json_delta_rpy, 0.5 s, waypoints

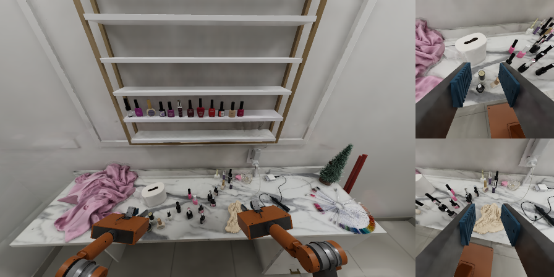R 382 -180 239, 77 16 -62, 20 -98 -1, 35. L 383 295 200, 78 -11 -61, -13 -99 0, 36. Base. Camera 56 0 811, 84 -1 -55, -1 -100 0

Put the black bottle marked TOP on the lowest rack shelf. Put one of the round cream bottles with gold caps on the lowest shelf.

{"right": {"position": {"x": 0.0, "y": 0.1, "z": 0.1}, "grip": 0.40}, "left": {"position": {"x": -11.4, "y": -17.8, "z": -79.4}, "rotation": {"roll": 3.3, "pitch": 2.6, "yaw": 20.0}, "grip": 0.39}, "base": {"forward": -0.1, "left": 0.0, "turn_left": 0.0}}
